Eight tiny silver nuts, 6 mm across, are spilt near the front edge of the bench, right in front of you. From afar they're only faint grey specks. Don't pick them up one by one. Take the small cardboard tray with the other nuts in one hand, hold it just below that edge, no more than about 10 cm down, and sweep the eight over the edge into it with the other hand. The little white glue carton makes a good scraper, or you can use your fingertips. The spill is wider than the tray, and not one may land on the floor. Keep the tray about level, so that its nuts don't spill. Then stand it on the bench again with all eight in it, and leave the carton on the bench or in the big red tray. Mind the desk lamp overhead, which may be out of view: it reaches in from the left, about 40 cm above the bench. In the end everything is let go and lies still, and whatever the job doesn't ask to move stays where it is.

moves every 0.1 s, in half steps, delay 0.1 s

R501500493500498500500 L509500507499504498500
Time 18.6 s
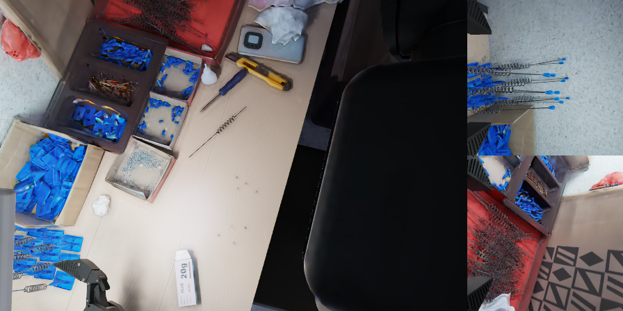C579 R477652374420559489486499599108e592632327 L407654215411528536539502592108e546646166

R505502485500494500500 L519502514499508498500
R512504467501486497500 L540504529498516496487e504480446
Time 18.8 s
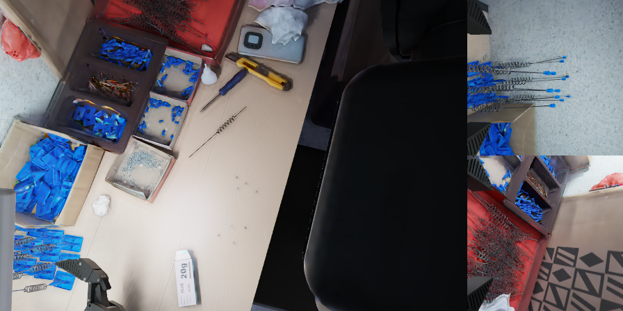C579 R477652373420559488484499599108e593632327 L408654216412528539541502591108e546645163

R518506454500482496500 L557508544497524493487e506472430
R524508436500476496493 L576510558494534492474
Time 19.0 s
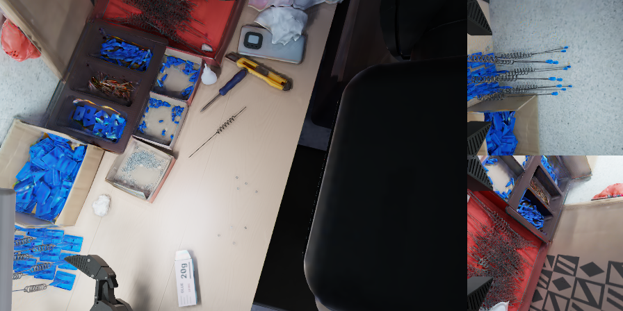C579 R479653368422560483477499597108e595631326 L414655220416531546548502587100e546643158

R528510421502470495493 L589512569496540491480
R533514411501466493489 L586516573494542490474
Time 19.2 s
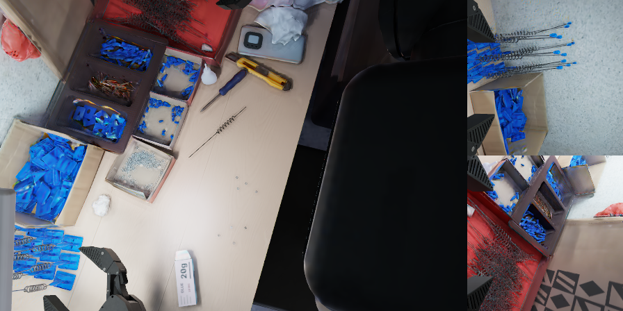C579 R482653360425561475467498594104e598629326 L422656228425534557561501579084e547640152

R533516407501462493492 L580518575494544490483
R532518405502462495491 L572516576493548492478
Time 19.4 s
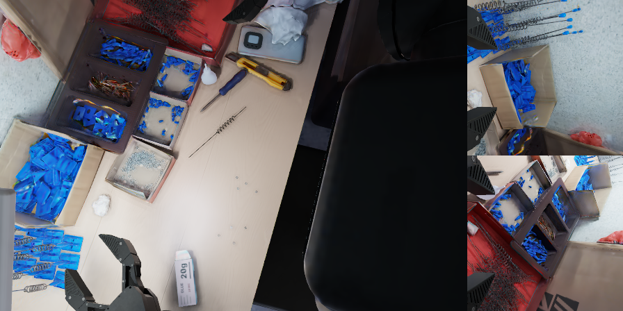C579 R485655351431563465454499589098e602626325 L431658236437538567573500568070e544638148

R530520404502464495494 L563518576491550495485
R527524402503464492492 L553520567492550497484
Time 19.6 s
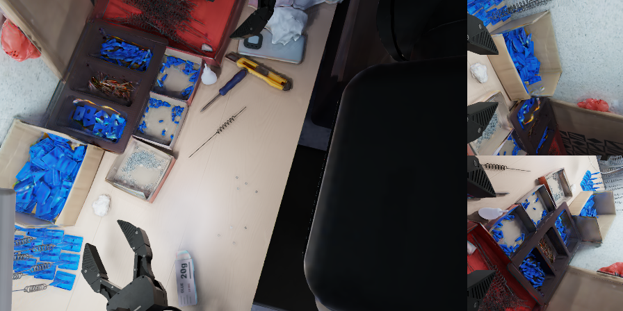C579 R488656341437564457443499582093e605624325 L438660244451542577584501554059e538637144

R523524404503464492495 L548522560492552497490
R520526401504464494493 L542520554493552499491
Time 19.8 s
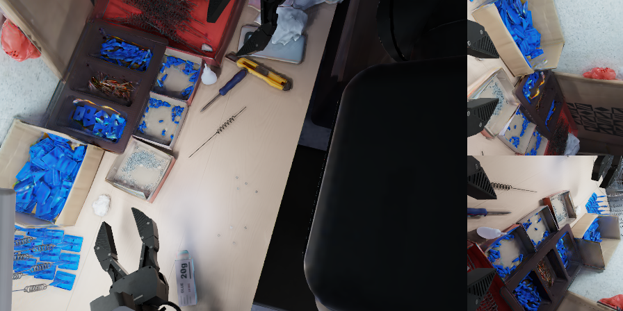C579 R490659331444566450433499574089e606621326 L444662250468545583593500536051e529636141

R518528402505464496495 L538518549493550499494
R517530400505464496493 L533518543492550501500
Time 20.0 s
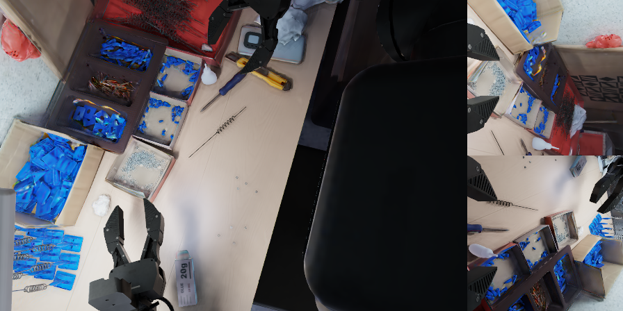C579 R491661324450568446426499567087e607620328 L448664254480546586597500522048e522636141

R516532401504464494495 L530518542494550500500
R513530406504464494494 L529518538494550500500
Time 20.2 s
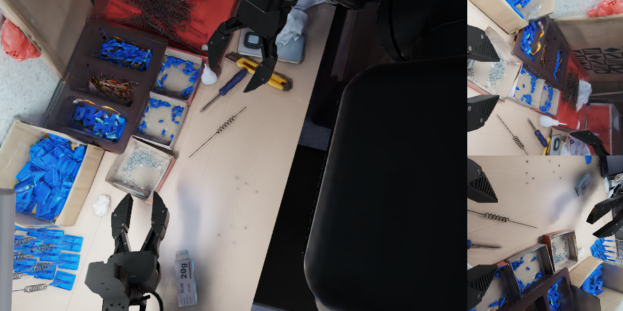C579 R493665311460570441416499555083e606618332 L453666260501549587600500499046e511635143

R511528411503466497495 L529518538494550502500
R508522425504472498495 L523516536494546502500
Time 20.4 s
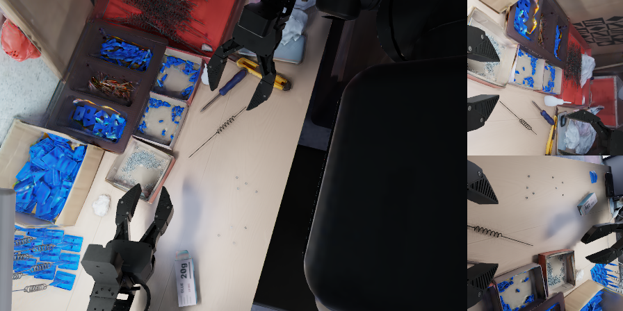C579 R494668303469572438410500545080e603618336 L456668263517551585598500480046e503635147

R507516439504478498500 L523516534494542500500
R505510459502486499500 L514510524496530502500
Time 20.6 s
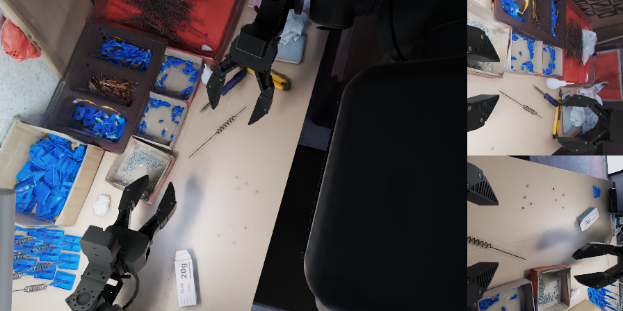C579 R495670296474573436407500537077e601618339 L459670266530552580594500465046e496635152

R503506475500490500500 L509506516498518501500
R500504489 L503504507500508500500
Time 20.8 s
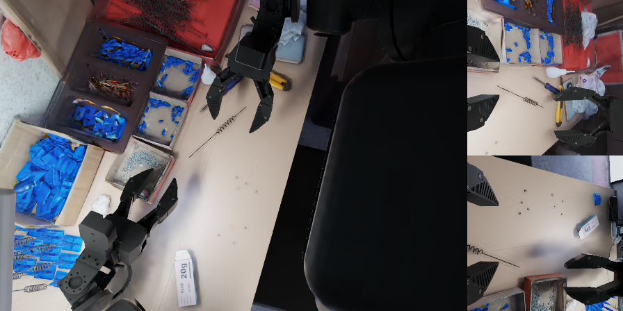C579 R496670293476573435406500534077e600618340 L460670268536553577591500458046e493635155

hold
hold
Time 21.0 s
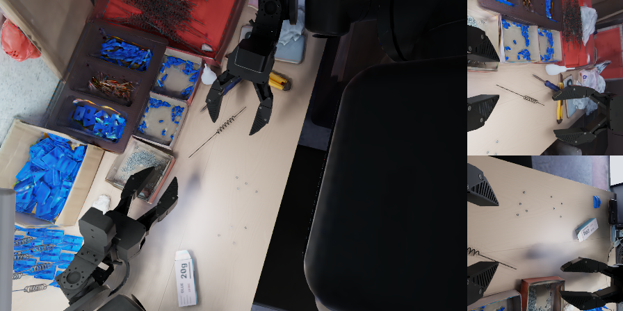C579 R496670293477573435406500533077e599618340 L460670269536553577591500458046e492635156

hold
hold
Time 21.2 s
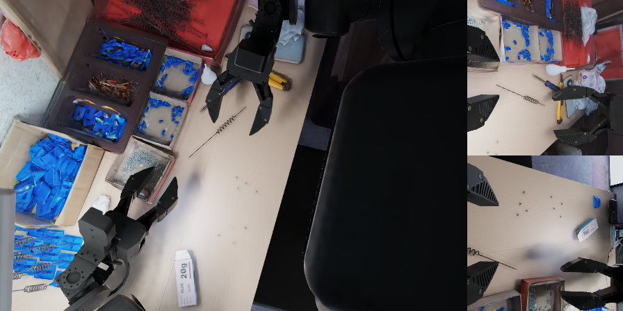C579 R496671293477573435406500533077e599618340 L460670269536553577590500457046e492635156

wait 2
L494508502
L492516506
L486534508497502499493
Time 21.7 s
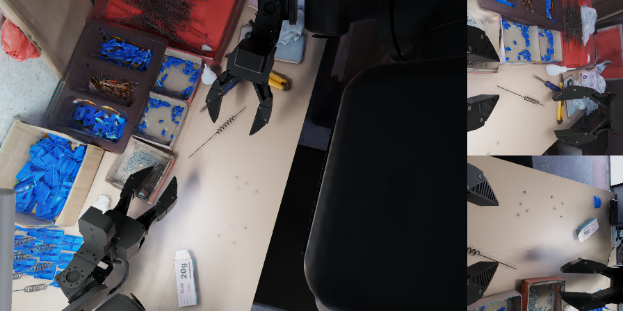C579 R496671293477573435406500533077e599618340 L459671269536553577590500457046e492636157

L483546511499504498493
L488548507500502500488
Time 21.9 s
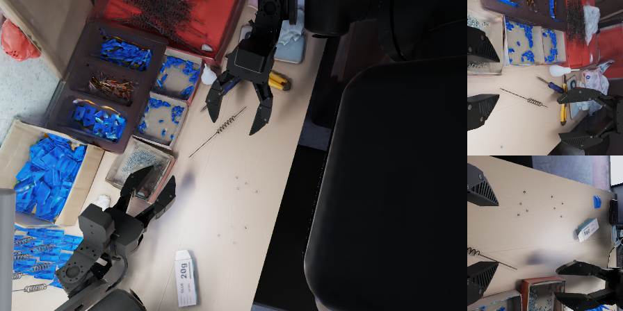C579 R496671293477573435406500533077e599618340 L458676271538553576590500456041e491637160

L496548500500500500491
L499538498500500500490
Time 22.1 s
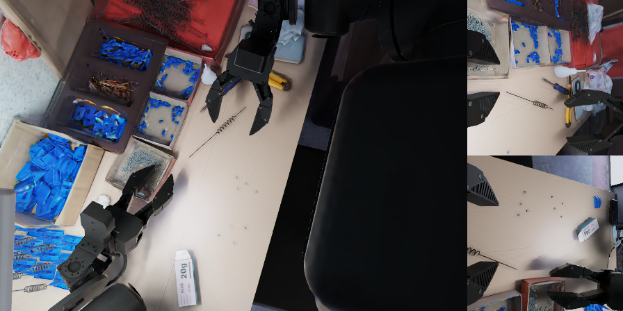C579 R496671293477573435406500533077e599618340 L457681271538553576589501455034e490637162

L500530500499498498494
L500516500499498498468
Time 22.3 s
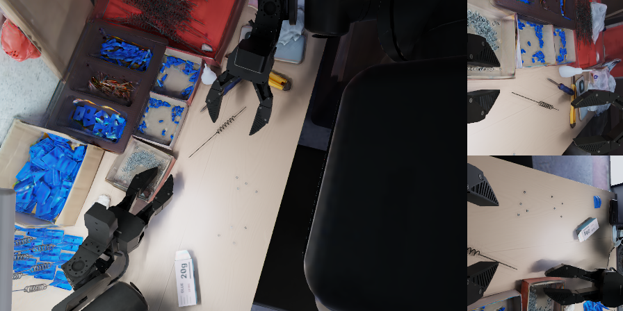C579 R496671293477573435406500533077e599618340 L457684271538553576589500455030e491638163

L502506499500500500471
L500502500500500500481
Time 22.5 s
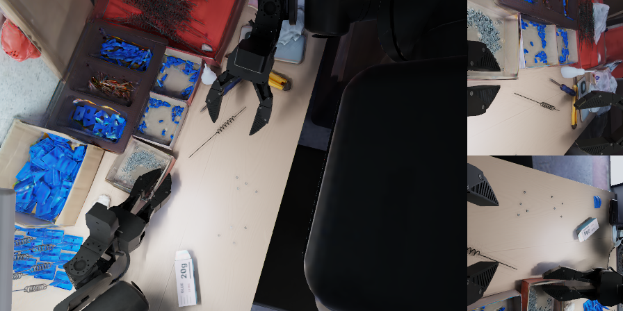C579 R496671293477573435406500533077e599618340 L457684271538553576589500455002e491638163

hold
hold
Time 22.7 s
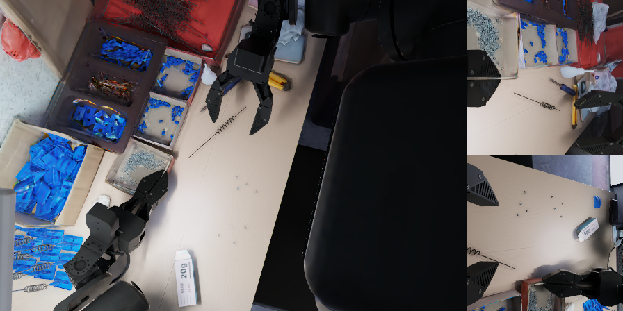C579 R496671293477573435406500533077e599618340 L457684271538553576589500455002e491638163

hold
L509500496
L520500490
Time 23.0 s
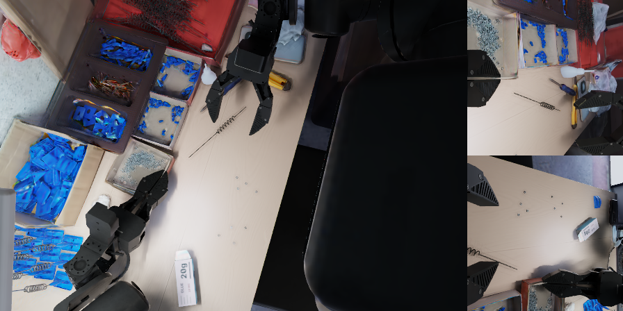C579 R496671293477573435406500533077e599618340 L457684271538553576590500456002e491638162

L532496483
L539492480
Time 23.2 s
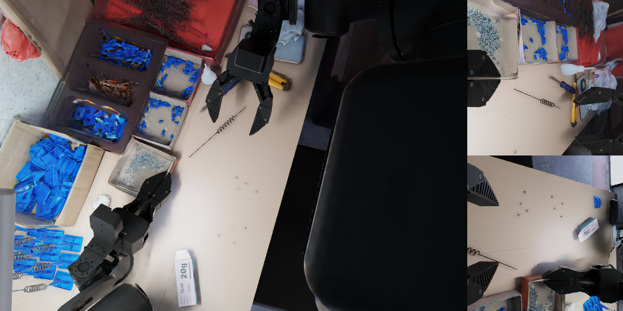C579 R496671293477573435406500533077e599618340 L460684269538553576590500456002e493638160

L544476480
L542460481
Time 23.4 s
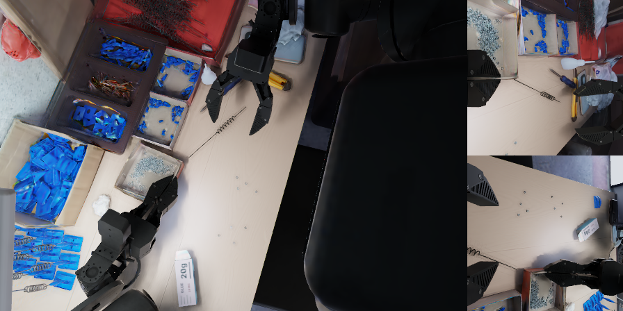C579 R496671293477573435406500533077e599618340 L465683267538553576590499456002e496637156

L530462488
L520472492
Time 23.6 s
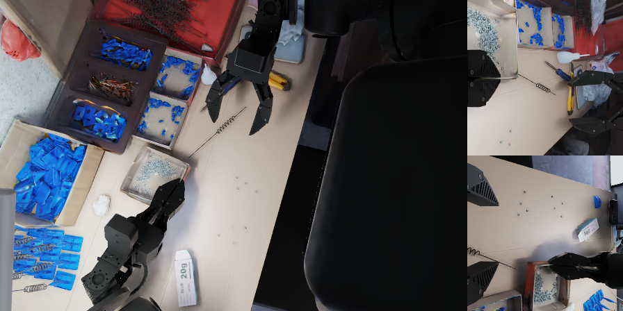C579 R496671293477573435406500533077e599618340 L468679265538553576590499456002e497636152

L509486496
L502494499
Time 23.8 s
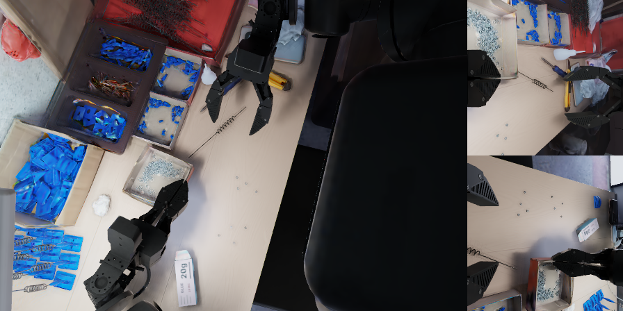C579 R496671293477573435406500533077e599618340 L469677264538553576589499455002e498636151

hold
hold
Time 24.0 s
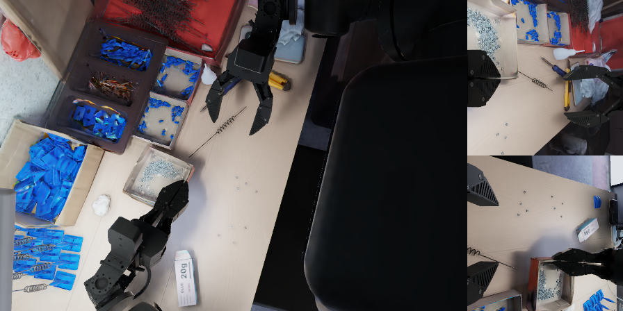C579 R496671293477573435406500533077e599618340 L469677264538553576590500455002e498636151

hold
L508498494500498500499
L519498488500496500499
L543500474500492500499
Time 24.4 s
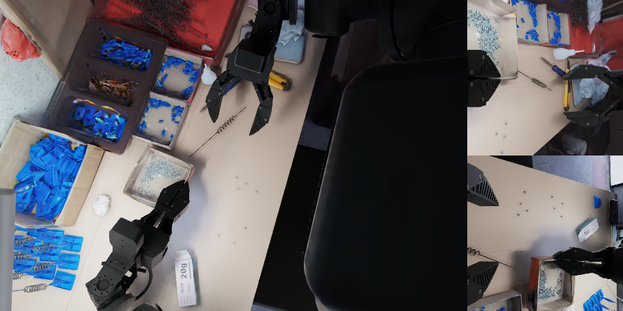C579 R496671293477573435406500533077e599618340 L471677263537553576590500457002e500635148

L562498462500488500499
L587500449500486500499
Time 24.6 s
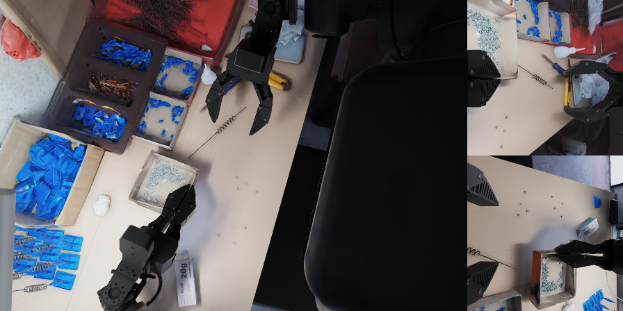C579 R496671293477573435406500533077e599618340 L476677260533553578592500462002e506633142

L602500443500486500499
L615498444501490497499
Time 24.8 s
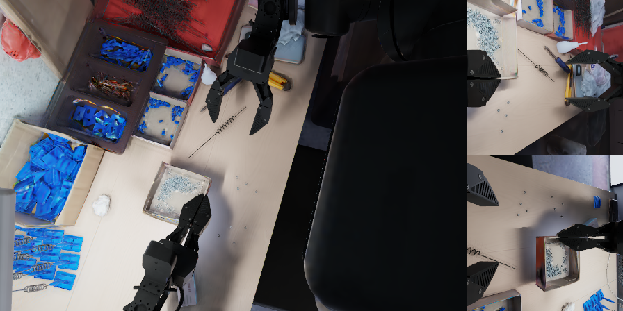C579 R496671293477573435406500533077e599618340 L486677254527554580595501467002e513627133

L620498449501494497499
L621500453
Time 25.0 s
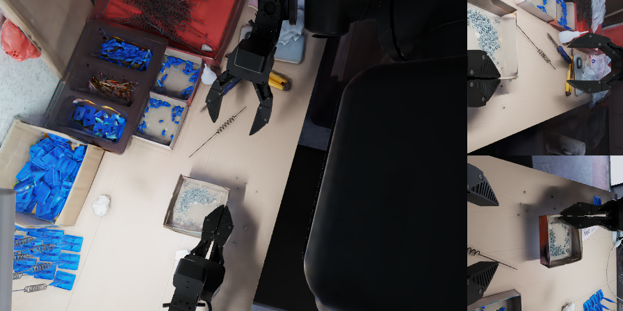C579 R496671293477573435406500533077e599618340 L497677249525553581596501470002e519620125

L622500454
L623498456
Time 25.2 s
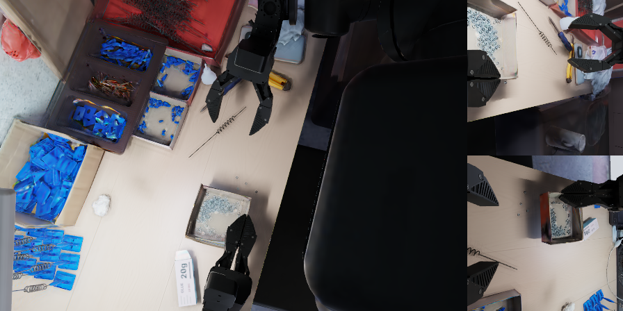C579 R496671293477573435406500533077e599618340 L509678244524553581596501471002e522611120

L623498458
R497500488 L623498458
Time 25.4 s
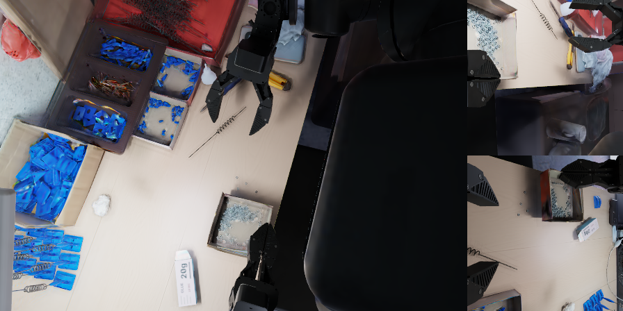C579 R496671293477573435406500533077e599618340 L520678240524553581596502471002e523603116

R495500478500498500500 L623498458
R485500448500490500500 L620498460
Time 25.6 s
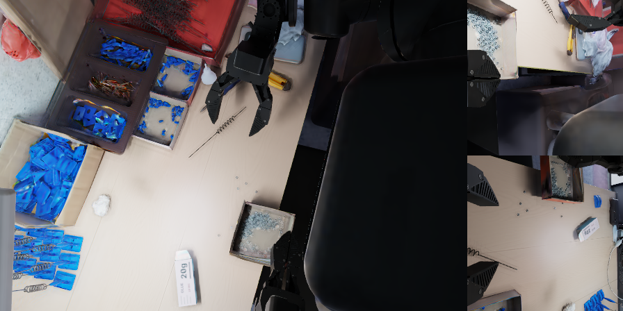C579 R495671291477573435406500533077e597619341 L532678235524553581596502471002e521597114

R476502426500488500500 L614498462
R469498398498482501500 L591512469
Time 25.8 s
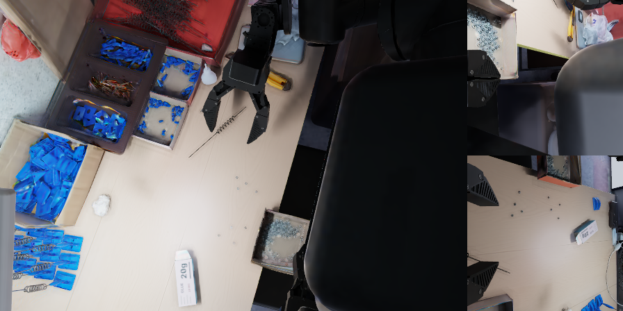C579 R493672285480573435404500529077e592622343 L543678232524553581595502470002e521593113

R467498382498480501500 L572526475
R463498377499480503500 L538552487
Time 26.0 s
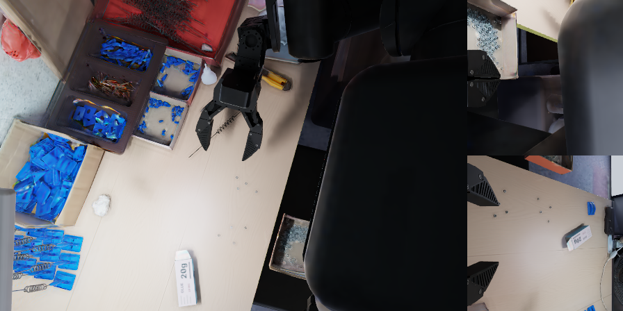C579 R490673273485573434403501523077e582627344 L550680229525553581595501470002e525594113

R464498374499478503500 L517570493
R462500375499478503500 L499590498
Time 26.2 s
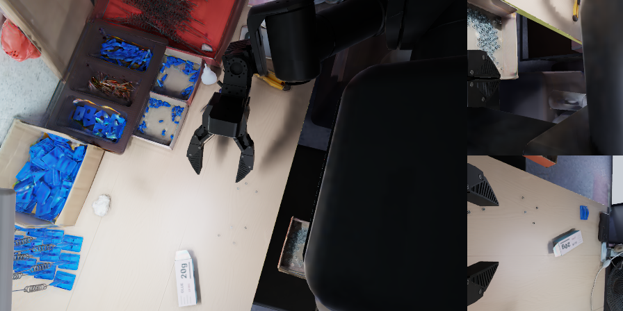C579 R486673261490573433401501516077e571632341 L553687228526553581595500470002e532598114

R461500373499480503500 L497598499
R464500374498480501500 L494586500
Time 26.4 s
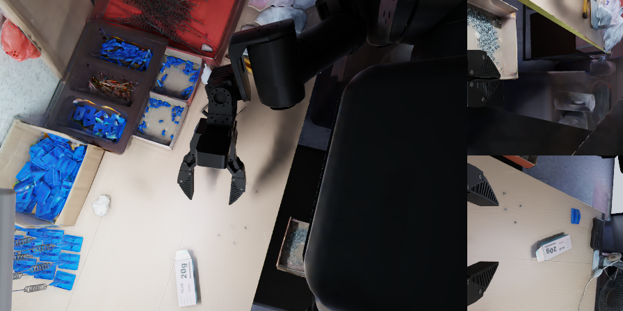C579 R482674249494574433400500510077e559637336 L553697228526553581595500470002e538605117

R464500374498478501500 L490570502
R461502378499480503500 L471540508
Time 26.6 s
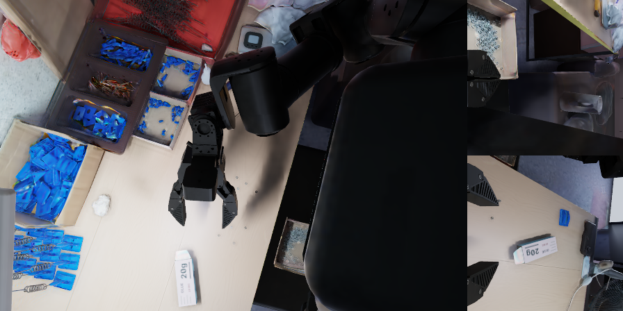C579 R479674236499573432400501502077e548640329 L552704229526553581595500470002e541610120

R463502379501480502500 L453518513
R469500394500482500500 L437502519
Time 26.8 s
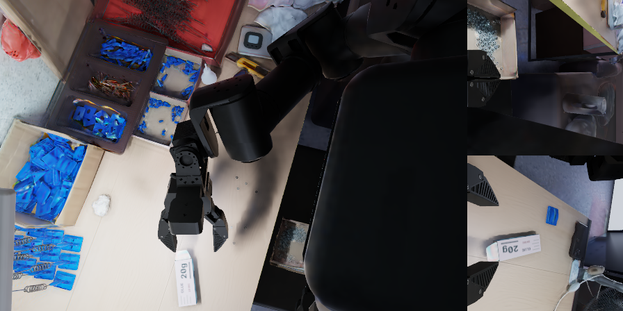C579 R475675224504573432400500495077e538642321 L548706230526553581595499470002e541613122

R471498408498486501500 L429498523
R481500439500492500500 L443494519
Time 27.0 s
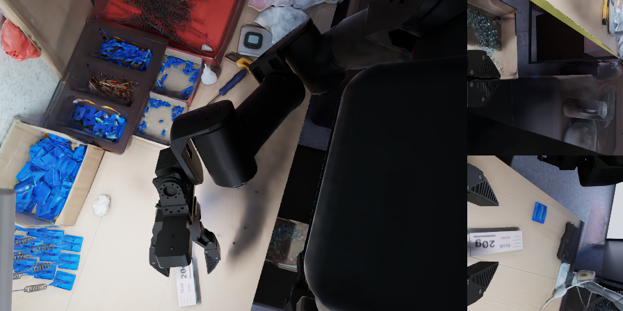C579 R472675215507573432401500490077e532641315 L541706232526553581595499470002e539615123

R490500461500494500500e463488483 L460494514
R495500483e477490501 L483498507
